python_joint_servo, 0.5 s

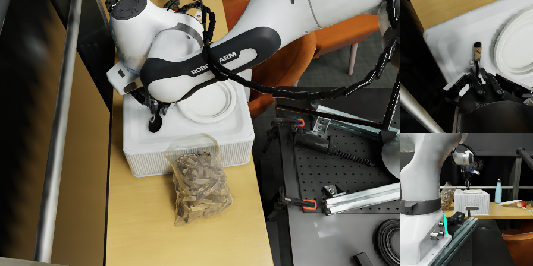R joints -3 43 -4 -81 4 123 -92, 716 -71 167, -3 2 -100, -99 11 3, 31. Camera 568 359 879, 3 -45 -89, -100 -6 -1
arm.servo_j([-0.046, 0.746, -0.076, -1.417, 0.074, 2.141, -1.606])
arm.gripper.move(0.031)

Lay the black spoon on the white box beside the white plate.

arm.servo_j([-0.051, 0.773, -0.076, -1.363, 0.060, 2.137, -1.584])
arm.gripper.move(0.000)
